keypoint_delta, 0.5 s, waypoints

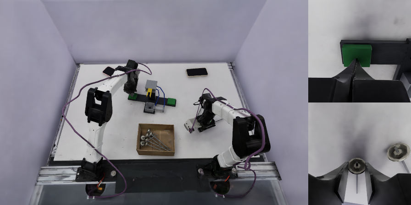R 292 900 409, -7 100 -5, -42 2 91, 30. L -142 884 623, 5 95 30, 99 0 -17, 0. Camera 926, 0 85 53, 100 0 0

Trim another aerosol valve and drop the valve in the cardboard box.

R488404495429493575465483522 L502529506498502496498501496
